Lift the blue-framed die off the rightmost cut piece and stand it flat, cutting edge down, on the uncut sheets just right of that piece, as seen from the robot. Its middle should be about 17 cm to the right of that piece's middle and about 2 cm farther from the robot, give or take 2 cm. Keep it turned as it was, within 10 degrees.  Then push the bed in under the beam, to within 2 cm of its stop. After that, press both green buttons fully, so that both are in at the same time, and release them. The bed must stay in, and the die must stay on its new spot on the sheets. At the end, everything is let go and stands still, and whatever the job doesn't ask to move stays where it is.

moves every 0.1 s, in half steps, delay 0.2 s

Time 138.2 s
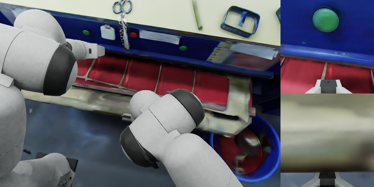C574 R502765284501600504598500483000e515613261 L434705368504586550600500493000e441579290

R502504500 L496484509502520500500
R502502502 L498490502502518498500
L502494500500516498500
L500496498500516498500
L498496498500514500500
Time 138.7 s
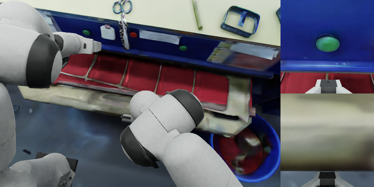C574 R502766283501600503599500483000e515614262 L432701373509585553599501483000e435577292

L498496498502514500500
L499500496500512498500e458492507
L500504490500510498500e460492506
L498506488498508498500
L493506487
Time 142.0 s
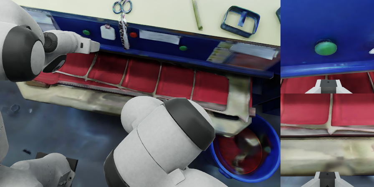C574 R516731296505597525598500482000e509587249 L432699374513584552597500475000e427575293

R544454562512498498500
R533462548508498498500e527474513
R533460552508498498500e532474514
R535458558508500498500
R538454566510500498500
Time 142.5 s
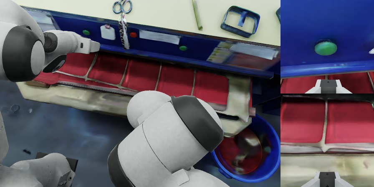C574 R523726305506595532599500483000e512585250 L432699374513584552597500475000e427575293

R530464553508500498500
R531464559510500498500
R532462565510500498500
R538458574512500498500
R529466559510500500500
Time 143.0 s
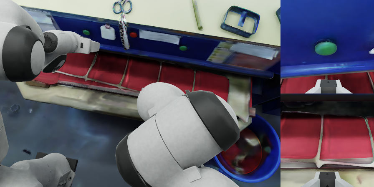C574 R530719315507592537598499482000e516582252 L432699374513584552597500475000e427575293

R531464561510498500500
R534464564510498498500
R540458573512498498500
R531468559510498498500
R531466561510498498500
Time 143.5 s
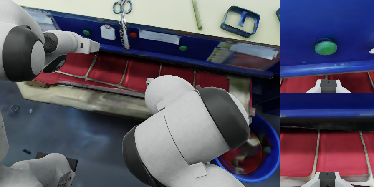C574 R537713327509589545598500482000e520582254 L432700374513584552597500475000e427575293

R534464564510498498500e537490519
R535462568510496498500e539490520
R538460574510498498500
R535462568510498500500
R527466560508500500500
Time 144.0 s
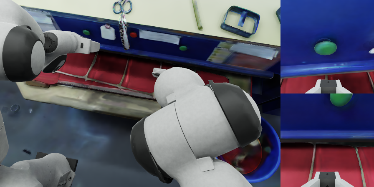C574 R544706338510585551598499482000e524581257 L432700374513584552597500475000e427575293

R517476541506498501500
R511480534504498499500
R511482530504498499500
R511482530
R512484530504498499500
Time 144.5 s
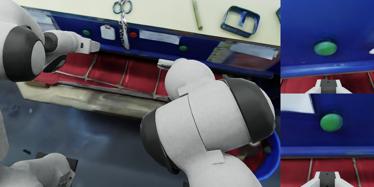C574 R548702346510583555598500482000e528580259 L432700374513584552597500475000e427575293

R514486526
R513486524
R511488522502498498500
R511488522
R508488521502498498500
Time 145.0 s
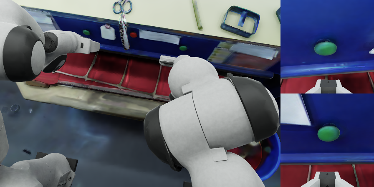C574 R550700350510582557598500482000e529580260 L432700374513584552597500475000e427575293

R508492517
R505494513
R504496511
R504498509
R504498509
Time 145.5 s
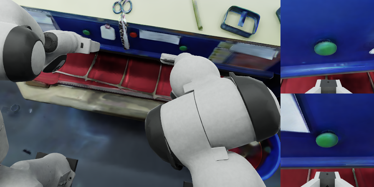C574 R551699351510581558598500482000e530580260 L432700374513584552597500475000e427575293

R504498509
R504498507
R503500505
hold
hold
R498504498
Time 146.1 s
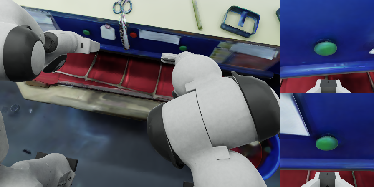C574 R551698352510581558599499484000e531580261 L432700374513584552597500475000e427575293

hold
hold
R499502515 L504500518
R500500529 L505500532
R500500531 L505500534
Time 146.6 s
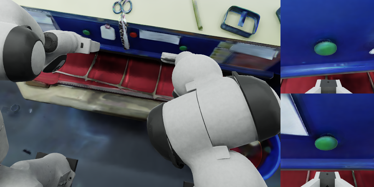C574 R552698352511581557598499483000e531580261 L432700374513584552597500475000e427575293

R503502534 L505504536
R503506532 L505504532
R501508526 L503506526
R501508524 L503504522
R501508522 L502504520
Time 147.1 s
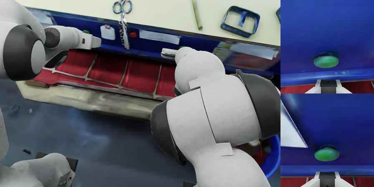C574 R552698358512581558598498482000e533581262 L433699380513584553597500476000e426577294

R499506516 L501504514
R499506515 L501502514
R499506513 L501502512
R499506513 L501502512
R499506513 L501502514
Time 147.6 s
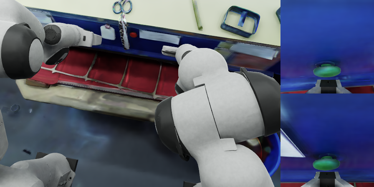C574 R553698361512581558598498482000e535582264 L434700383513584553597500476000e424578295

R499506515 L501502516
R499504516 L502502518
R499504516 L501502516
R499504515 L501502514
R499504513 L501502512
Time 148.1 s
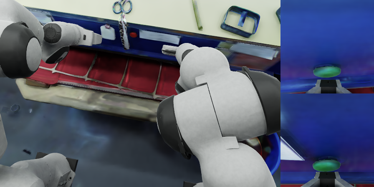C574 R553698362511581557598499482000e536582264 L434700384513584553597500476000e423578295

R498504511 L502502510
R498504511 L502500512
R498504509 L502500512
R498502509 L502500512
R498502509 L502498512
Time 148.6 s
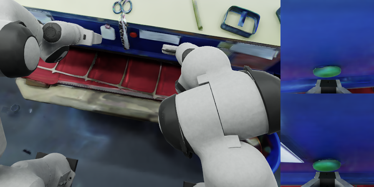C574 R553698362511581557598499482000e536582264 L434700384514584552597500475000e422578295

R500502508 L502498512
R500500508 L502498512
R500500508 L502498512
R500500508 L502498512
R500500508 L502498512
R500500508 L502498512
R500500508 L502498512
R496498493 L499496494
R493496475 L495494477
R490480451502498500540 L490478453500500502540
R485466428500498500540 L488464431500500502540
R484430415500500502540 L485428419498498500540
R485398411499502504540 L482396414498498500540
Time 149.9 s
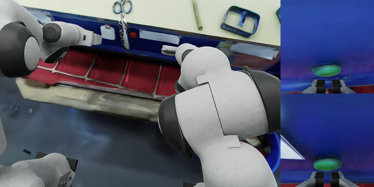C574 R552699360511582557599498484031e536580263 L434700381514585552597500474031e422576294

R488372406497504505531 L483370410496498501531
R492364402493504506518 L482360404494498501517e444360379
R496400411493502504500 L484392415492498502500e450388400
R498438423490500502500 L489430427494500501500
R501472434492498500500 L491466439494502501500
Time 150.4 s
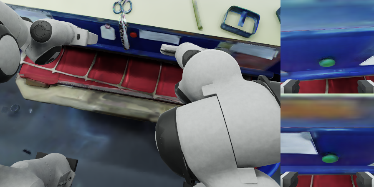C574 R549681353511581558598500482079e535568254 L432683374513585552597500476078e420564285

R503492444492498500500 L498490449494500499500
R502500453494496499500 L501500457494500499500
R502500459496496499500 L502498461
R503496465 L501494467
R502496473 L499492478
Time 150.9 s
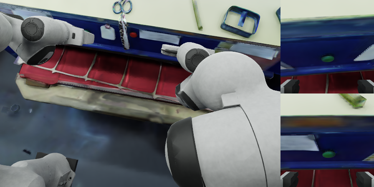C574 R549678348510582556598500482079e537561248 L431680369513585550597500476078e417558279

R503496483 L499492486
R502498491 L499496494
hold
R499502504 L499502504
R499502506 L499504504
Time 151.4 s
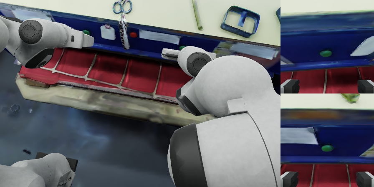C574 R550677344510583555599500483079e537559246 L431678366513586550597500476078e417556277

R497502507 L499504504
R499502506 L499504506
R499504506 L499504506
R499504504 L499504506
R501504504 L499502506
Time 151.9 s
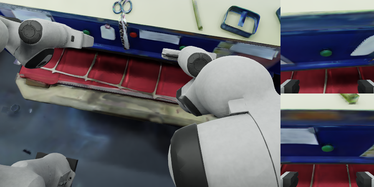C574 R549677344509583555599500483079e537559246 L431678366512586549597500476078e417556277

R501504504 L501504506
R501504504 L501502506
R501504504 L501504504
R501504504 L501504504
R499502504 L500504502
R499500504
R499500504
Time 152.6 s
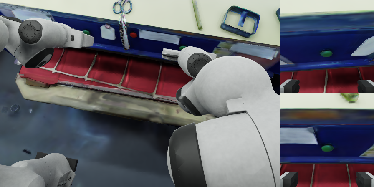C574 R550677344509583555599500483079e537560246 L431678366512586550597500476078e417556277

hold
hold
hold
hold
hold
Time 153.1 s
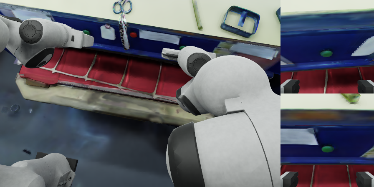C574 R549677345509583555599500483079e537560247 L431679367512586549597500476078e417556277

done
